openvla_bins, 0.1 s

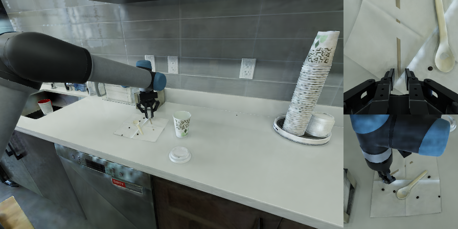R -129 3 976, 3 88 47, -97 15 -21, 20. Camera 488, -3 -88 -47

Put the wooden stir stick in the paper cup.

128 129 128 128 128 128 59
